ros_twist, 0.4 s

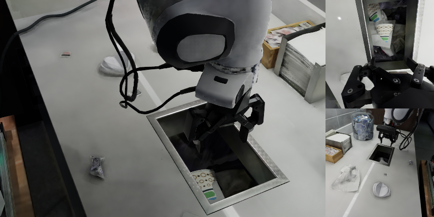R 496 -117 60, -2 -2 -100, 100 -7 -1, 88. Camera 194 -568 653, 27 68 -68, 93 -37 0

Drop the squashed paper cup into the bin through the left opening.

twist: {linear: {x: 0.001, y: 0.000, z: 0.133}, angular: {x: 0.00, y: -0.02, z: 0.00}}
gripper: {position: 0.088}
